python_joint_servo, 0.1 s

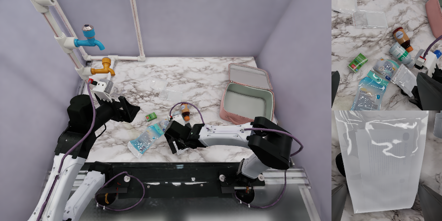R joints 62 95 48 -22 16 33, 167 -34 17, 39 19 -90, 44 -90 0, 84. L joints -12 38 45 -24 21 -16, 237 188 274, 79 -54 -29, -42 -83 37, 89. Camera -110 44 852, 49 -1 -87, -1 -100 0
right.servo_j([1.086, 1.666, 0.846, -0.376, 0.282, 0.583])
right.gripper.move(0.084)
left.servo_j([-0.211, 0.663, 0.784, -0.427, 0.374, -0.279])
left.gripper.move(0.089)

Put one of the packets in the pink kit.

right.servo_j([1.077, 1.676, 0.842, -0.366, 0.257, 0.563])
right.gripper.move(0.043)
